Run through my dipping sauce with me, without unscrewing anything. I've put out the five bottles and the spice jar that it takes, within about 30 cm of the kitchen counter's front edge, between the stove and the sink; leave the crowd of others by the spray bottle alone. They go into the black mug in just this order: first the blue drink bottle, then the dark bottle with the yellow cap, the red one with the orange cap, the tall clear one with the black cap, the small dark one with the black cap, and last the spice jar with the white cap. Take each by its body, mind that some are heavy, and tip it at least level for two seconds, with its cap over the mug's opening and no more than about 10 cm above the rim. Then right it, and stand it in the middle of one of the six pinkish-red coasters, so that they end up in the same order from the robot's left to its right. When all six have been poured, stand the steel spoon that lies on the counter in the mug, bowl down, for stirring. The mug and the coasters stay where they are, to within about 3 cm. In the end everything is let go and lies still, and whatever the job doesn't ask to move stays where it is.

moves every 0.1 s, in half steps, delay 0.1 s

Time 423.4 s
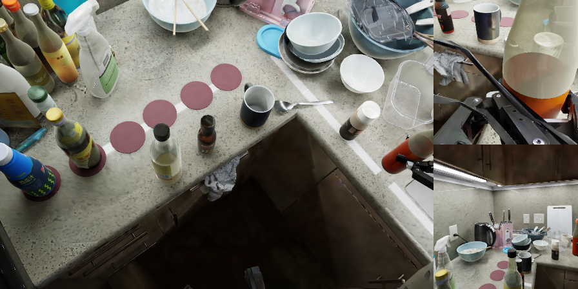C567 R622681325424537553558501582056e588577261

R439496503473490511490
R403488501461488517490
R379480500452486518490
R355470497445486523490
R341466495441486523490
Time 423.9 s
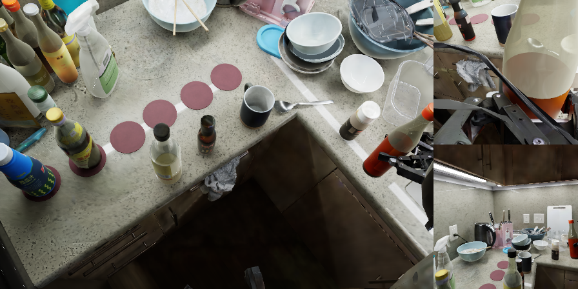C567 R608681326417540538550524583056e583576263

R333462490439488525490
R332462489439490525490
R334460488439492527490
R337458485439494527490
R345458485439494527490
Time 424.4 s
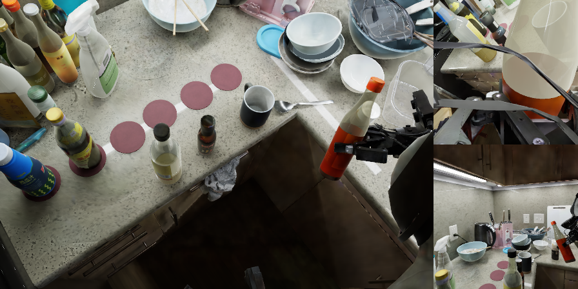C567 R578676326408536514535562570056e573571262

R350460486439496527490
R357458489438498530490
R360458494438502530490
R369458503439506532490
R375458505440508533490
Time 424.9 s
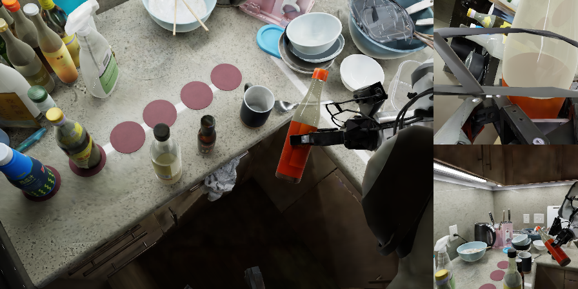C567 R550670323402521497518590539056e566570263

R386460510442510535490
R394464512442512535490
R414470515445514533490
R429478517448514531490
R449484518456514528490
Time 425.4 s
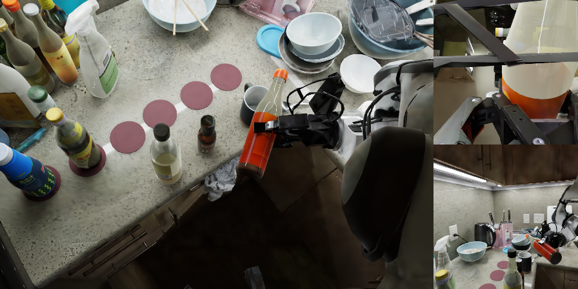C567 R529664324400500496500600503056e562570265

R464488518464514525490
R475492517474512518490
R484494516482510512490
R490496514490508510490
R495496513495508506490
